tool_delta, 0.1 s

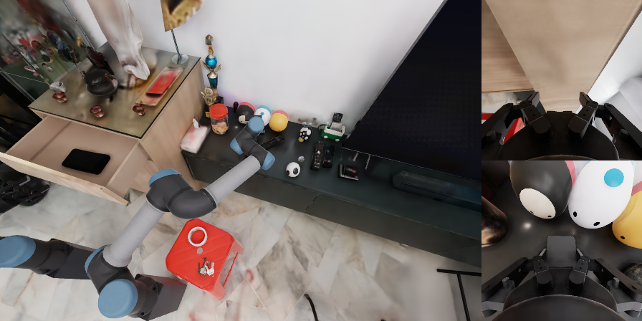R 67 970 786, -2 87 49, 100 0 4, 59. L -850 776 369, 80 -7 59, -3 -100 -8, 85. Camera 1122, 0 85 53, 100 0 0

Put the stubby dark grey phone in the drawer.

R503498494500500500460 L500500500500500500500
